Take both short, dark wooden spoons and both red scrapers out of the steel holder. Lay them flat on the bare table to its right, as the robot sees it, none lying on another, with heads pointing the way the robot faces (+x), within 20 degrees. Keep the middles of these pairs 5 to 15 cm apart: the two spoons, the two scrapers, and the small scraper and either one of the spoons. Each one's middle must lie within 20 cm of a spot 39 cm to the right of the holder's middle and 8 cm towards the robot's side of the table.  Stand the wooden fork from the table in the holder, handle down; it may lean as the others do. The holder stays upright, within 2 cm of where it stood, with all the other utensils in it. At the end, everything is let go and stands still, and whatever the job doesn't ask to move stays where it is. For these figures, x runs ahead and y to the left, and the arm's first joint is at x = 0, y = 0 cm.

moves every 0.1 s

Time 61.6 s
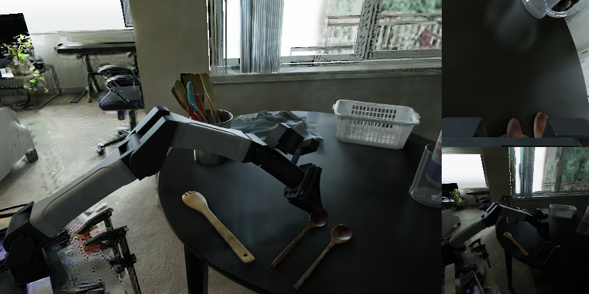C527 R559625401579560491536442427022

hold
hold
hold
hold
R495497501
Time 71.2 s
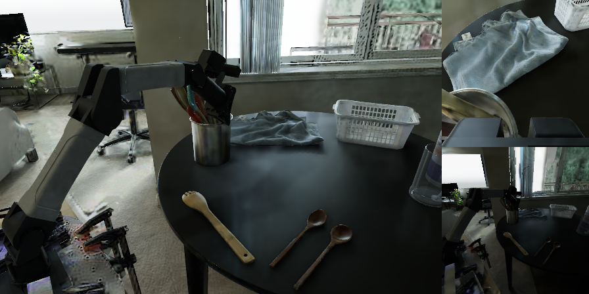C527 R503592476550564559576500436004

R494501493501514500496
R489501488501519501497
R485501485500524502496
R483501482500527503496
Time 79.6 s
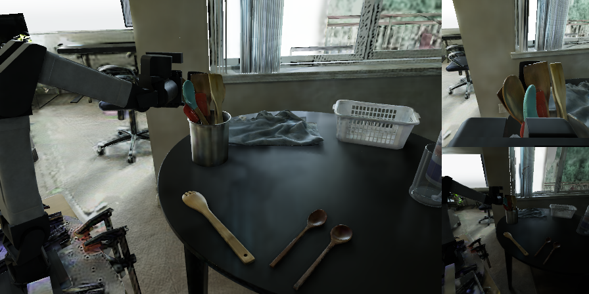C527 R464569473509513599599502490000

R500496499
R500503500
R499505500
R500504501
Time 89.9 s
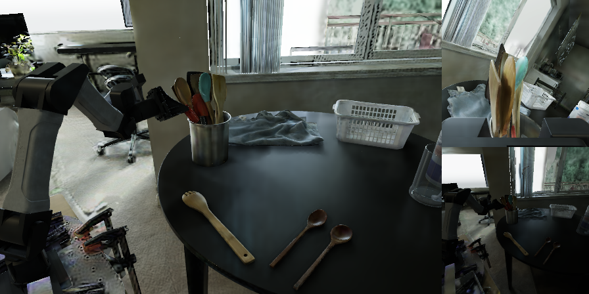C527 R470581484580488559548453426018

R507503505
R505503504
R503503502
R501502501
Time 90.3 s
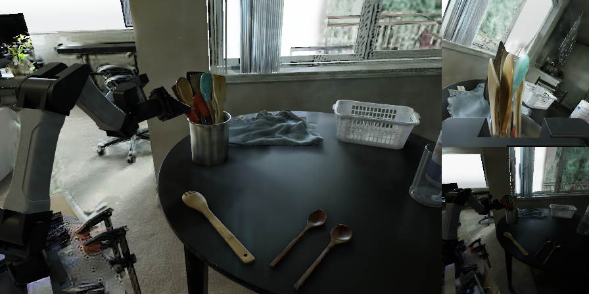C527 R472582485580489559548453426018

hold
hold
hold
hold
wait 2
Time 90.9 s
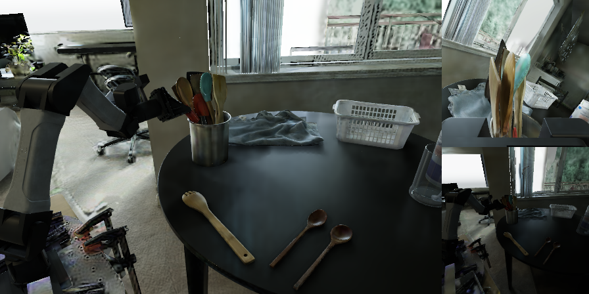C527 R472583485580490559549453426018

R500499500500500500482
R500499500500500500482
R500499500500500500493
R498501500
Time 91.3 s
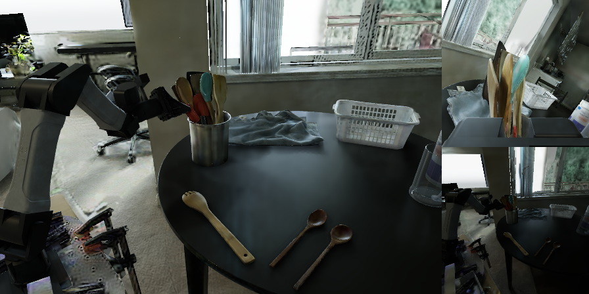C527 R472582485580489559549453426003

R498501500
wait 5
R497497499
R494492500
R490483500
R485475500
R479466501
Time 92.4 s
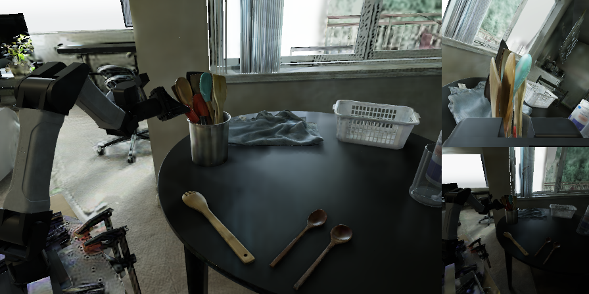C527 R471582485580492559549452427003

R476457501
R473449502503500498497
R473445502504500498497
R473444501504500498497
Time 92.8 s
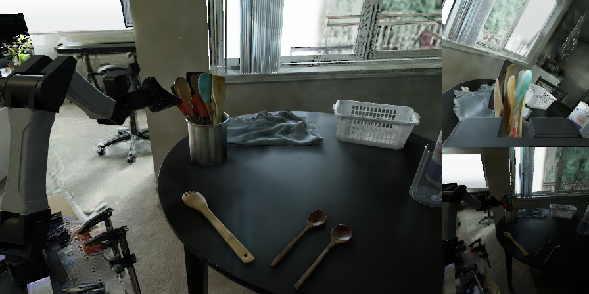C527 R464574487580493559549451428003

R475443500504500498497
R475442499504500498497
R475441498504501498497
R473440497504501499497
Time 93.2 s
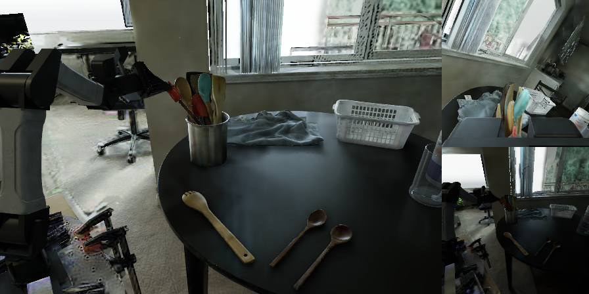C527 R457562489580492560549451428003

R473439496504501499497
R474438494503501499497
R477438493503502499497
R484443492502502499497
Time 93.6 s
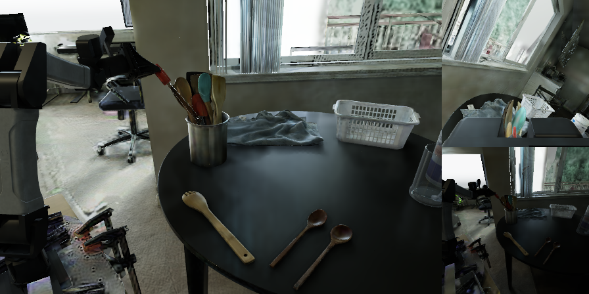C527 R450550491579491560550453428003

R491449490502502499497
R496461489
R498468488
R498475489
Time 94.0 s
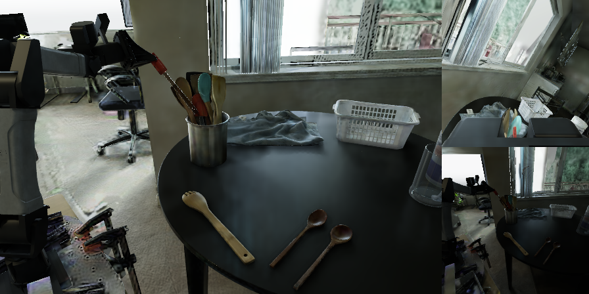C527 R448542491579491560550453427003

R498477490
R498476490503501498497
R498475490504501498497
R498474490505501498497
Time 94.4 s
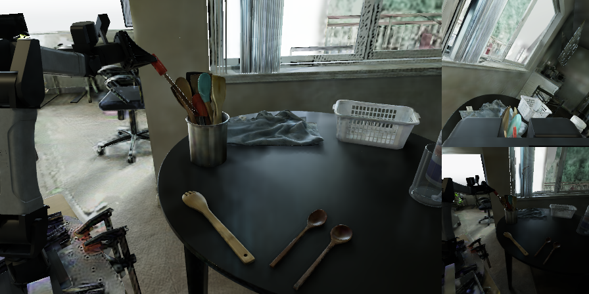C527 R448542491580493560550450429003

R498474491505501498497
R498475491505501499497
R498480494505501499497
R499488496503500500497
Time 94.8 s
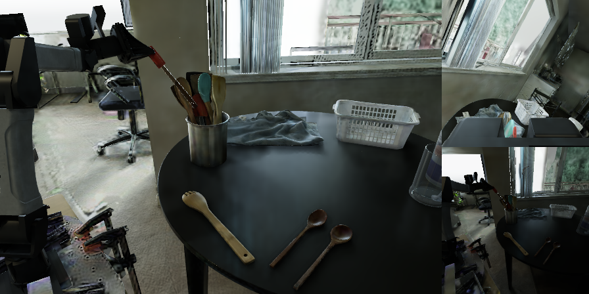C527 R447535489580489559548453426003

hold
R500505502
R500506503
R500506503
R500506503
R500506503
R500506503
R500506503
R500505503
R500505502
R500505502
R500505502
R500505502
R500505502
R500505502
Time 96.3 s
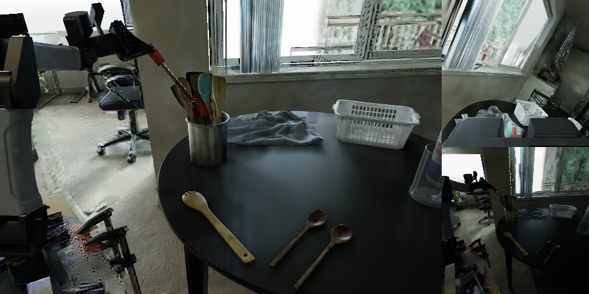C527 R447535488580489559548454426003

R500505502
R500504502
R500502501
hold
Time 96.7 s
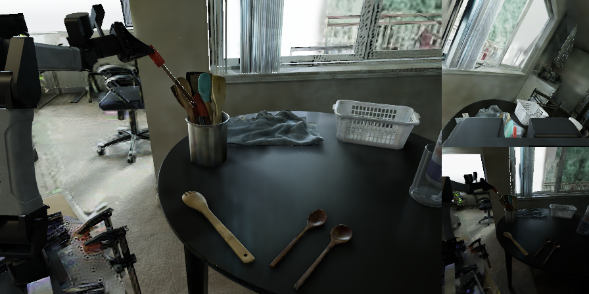C527 R447535489580489559548453426003

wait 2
R511498490498501502497
R521496480497502506497
R536492464494503510497
R550483448494504514497
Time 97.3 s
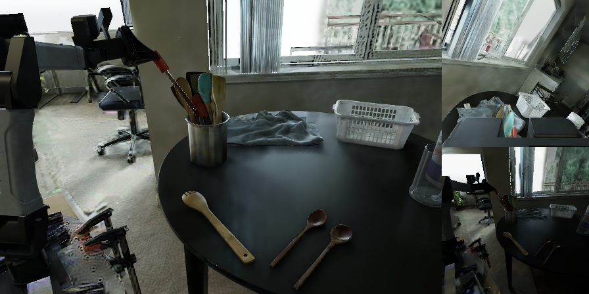C527 R453540486581499559551451429003

R556475437495505516497
R554471434497504517497
R548483438496503518497
R545500443493501519497
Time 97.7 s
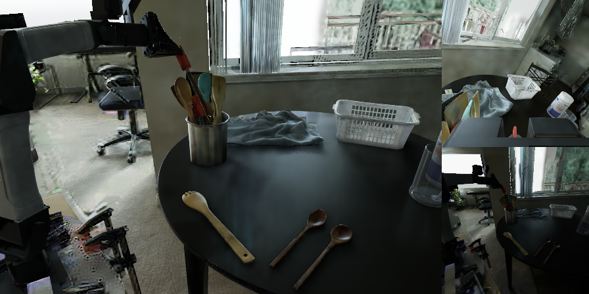C527 R473534467585514552552457426003

R542520448491501519497
R540532451490500519497
R537536453491500519497
R536535456493500518497
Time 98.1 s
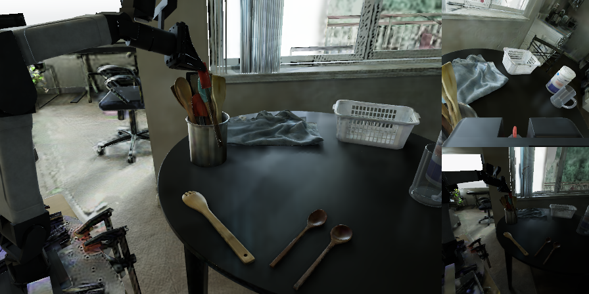C527 R489544450582534546557461428003

R537536458493500517497
R539538461493500517497
R541541464493500517497
R541540464493500517497
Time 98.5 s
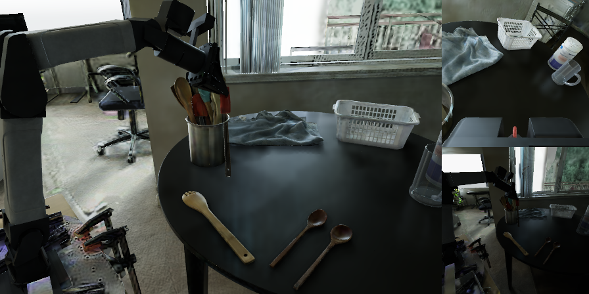C527 R504558436576552539560467427003

R541537463493499516497
R540534462493499515497
R541533461492499515497
R540534461492499515497
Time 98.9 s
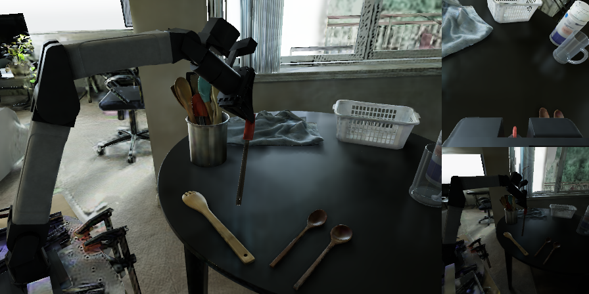C527 R519571423568566533562473426003

R539538470491499513497
R536542477490499511497
R528543499489498505497
R522542516488498499497
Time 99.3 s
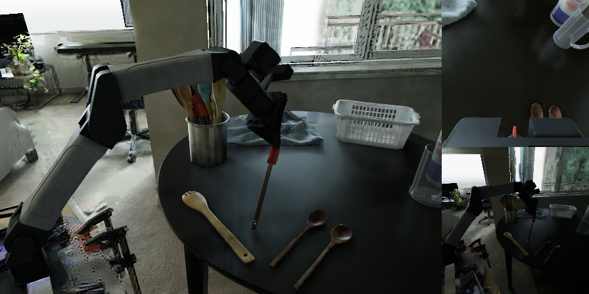C527 R533583416562574527563475427003

R518540526486498494497
R521540531485499489497
R528542525484500485497
R533543516484501483497
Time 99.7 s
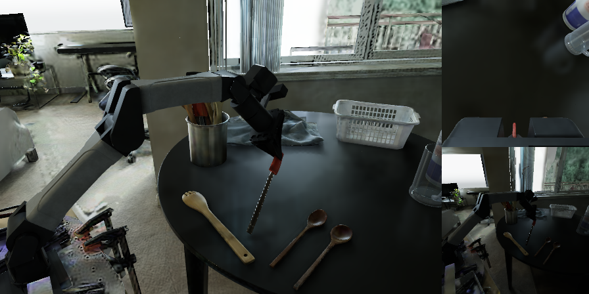C527 R537598427564574520565462434003

R535540504486502483497
R535539498486502483497
R534536491487502484497
R534532488487502484497
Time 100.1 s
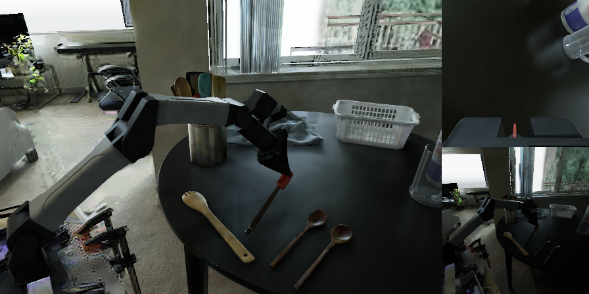C527 R545614428573567509559444442003

R532526485489502485497
R530521484491502487497
R527516483494501489497
R526513481496502491497
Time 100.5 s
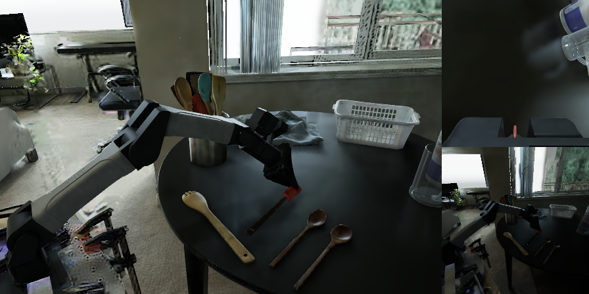C527 R551623426579562504554434448003

R520507483498502493497
R514503487498502494497
R509500492498501496514
R506499495498501497513
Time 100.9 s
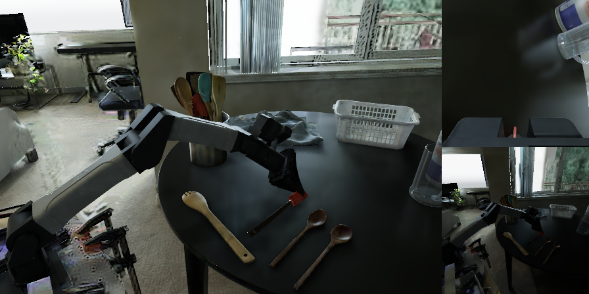C527 R554624423581559503552432448011

R505498496499501497512
R505499495
R504500495
R502501495
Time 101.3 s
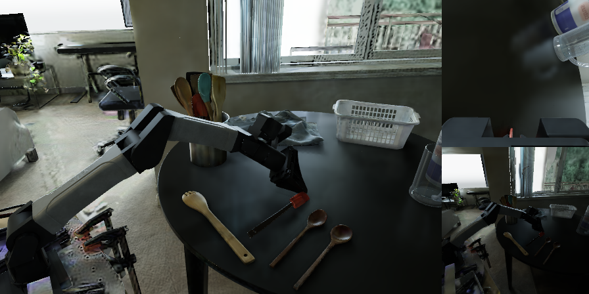C527 R555623423582557503550431448015

R501503495
R500504496
R499504497
R499503498
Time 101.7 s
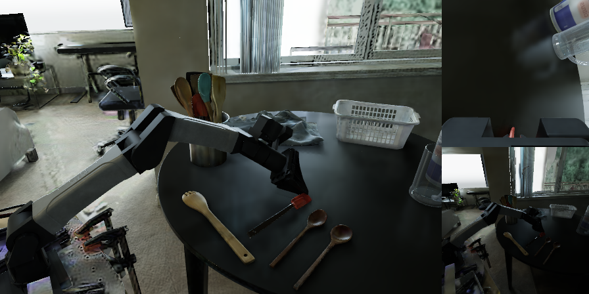C527 R556624422582557502549430448015

hold
hold
hold
hold
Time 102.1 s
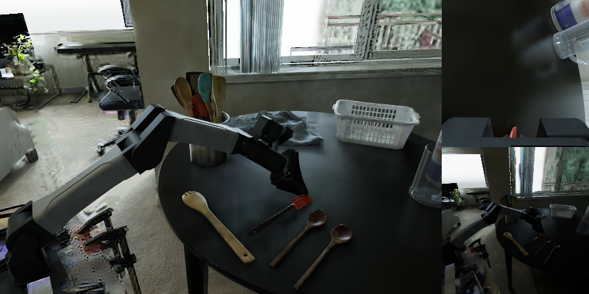C527 R556624421582557502550430449015

R495497501
R491494500
R479485500
R500500500500500500500
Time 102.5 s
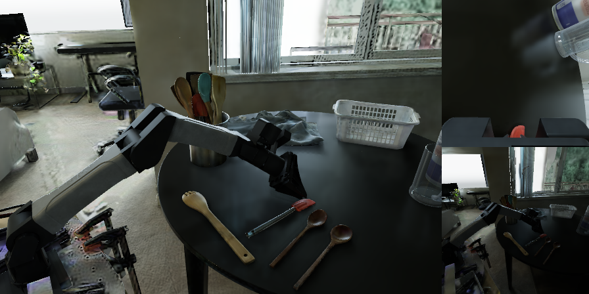C527 R554626421582557501549429449015

R500500500500500500500
R506499503
R500499502
R500499502
R500499502
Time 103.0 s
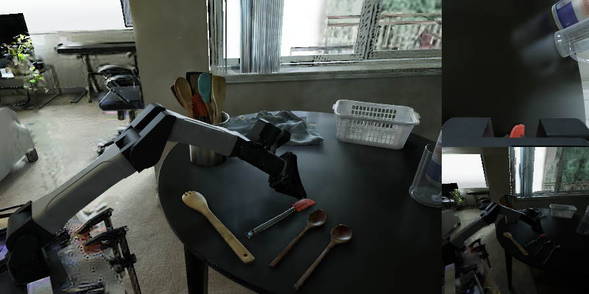C527 R555626421583556501549429449015

R499495504501500500511
R498490505501500500511
R495481509501499501507
R492474513
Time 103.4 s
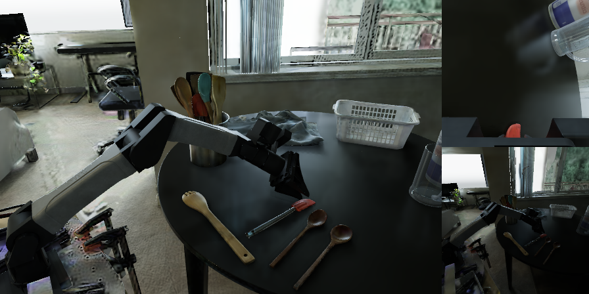C527 R555625420583556499548428449027

R481455517502497503500
R472437524505495502500
R457426533510489504500
R447418540517483505500
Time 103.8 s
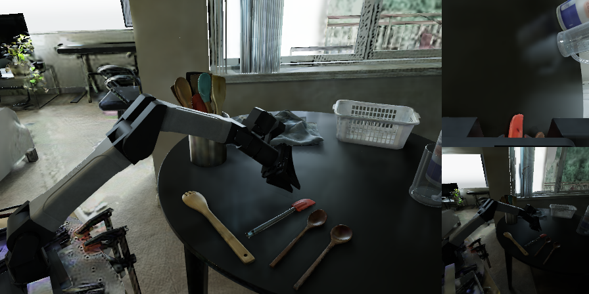C527 R549620422579561501554431452026

R443419542521479506500
R442426542523477508500
R441438542523476510500
R437447541521475512500
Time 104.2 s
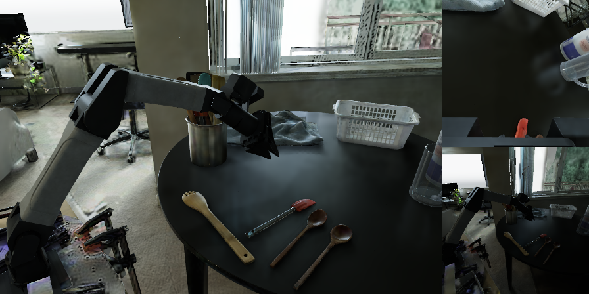C527 R534599433573562527566443451026

R432452542520474513500
R429450542520474514500
R429451543520473514500
R431453542520473515500
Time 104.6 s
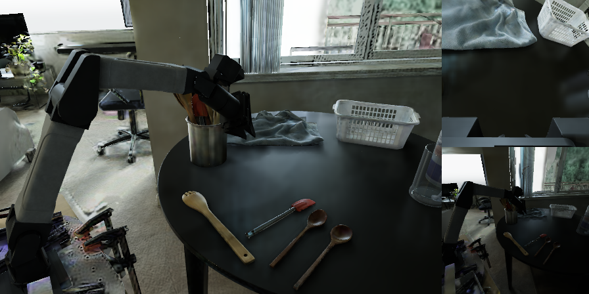C527 R517587445554563556584462461026

R433462542518474516500
R435471541516474518500
R438478542514474518500
R443478544514474518500
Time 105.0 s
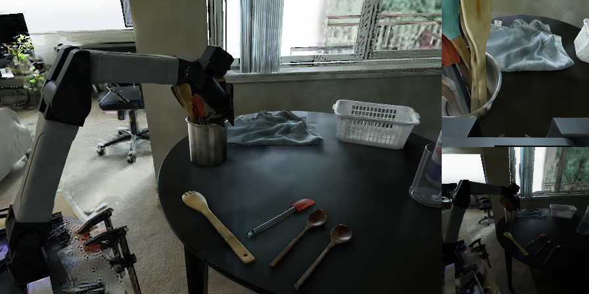C527 R502583456530560574595480478026

R449486545512475518500
R452499545509475519500
R454511539506476520500
R456515535504478520500
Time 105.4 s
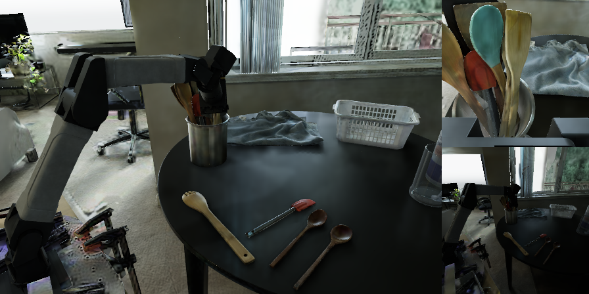C527 R494583468507555583600494496026

R462510528503481517500
R467502524503484514500
R473495517503487510500
R477492511503490507500
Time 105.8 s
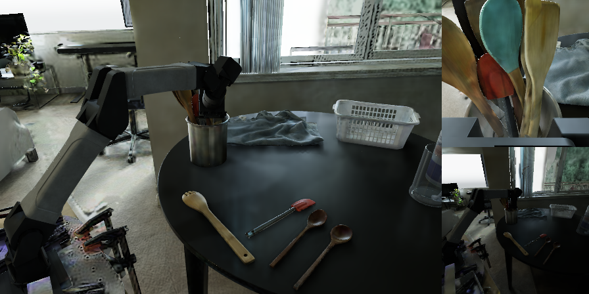C527 R488589477487553584599509510026

R481491506502493504500
R484491504502495503500
R487490505502495502500
R488490505502496501500
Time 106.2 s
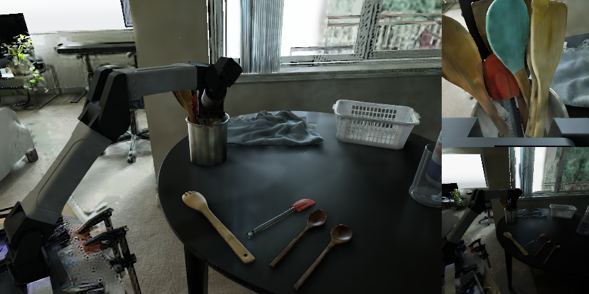C527 R486589477483553583599511512026

R489490505502496501500
R489491505502496501500
R490491504502497501500
R493493503
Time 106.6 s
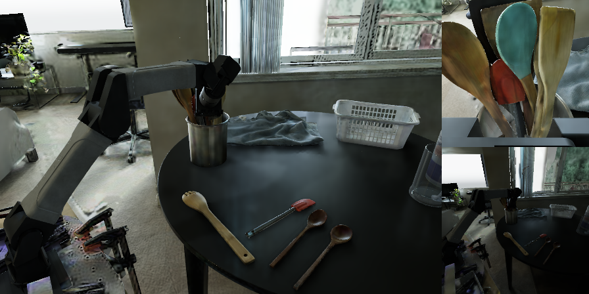C527 R484588478481552584598512515026

R497496501
R500497499
R501497499
R501497499
R501498499
R501498499
R501498499
R501498499
R501498499
R501498499
R501498499
R501498499
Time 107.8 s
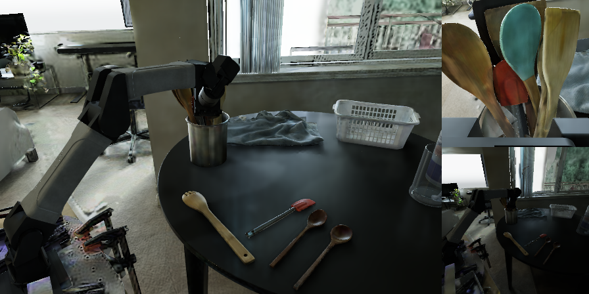C527 R483588478479551583598513516026

R501497500
R501496500
R501496500
R501496500
R501496500
R500498503502499497500
R500500506502497496500
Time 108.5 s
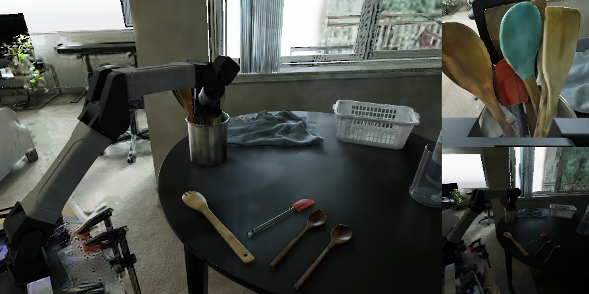C527 R483588478480551584598513516026

R499504511504495494500
R499507515504494492500
R498510519505494492500
R495514521503494494500
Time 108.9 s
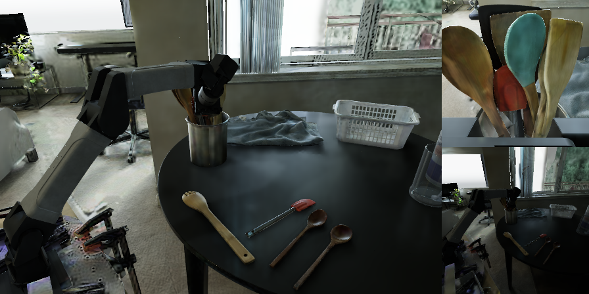C527 R483587481480549585598505520026

R495518520502495496500
R496521519500496498500
R498524519
R500526519
